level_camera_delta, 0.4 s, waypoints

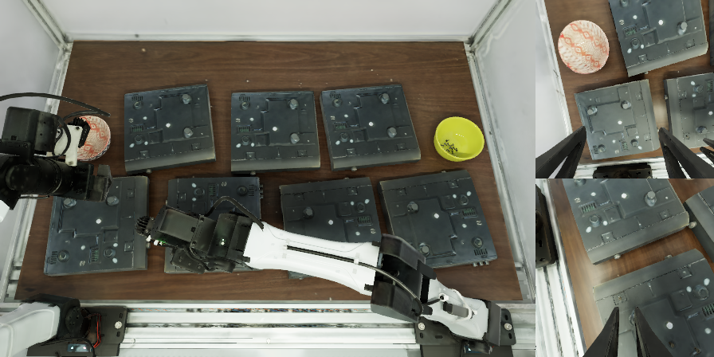R -173 779 157, -49 86 15, 28 -1 96, 17. L -355 699 267, 4 95 32, 99 0 -14, 88. Camera 861, 0 93 36, 100 0 0

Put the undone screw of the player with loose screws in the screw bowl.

R492517494500496500501 L500500500500500500501
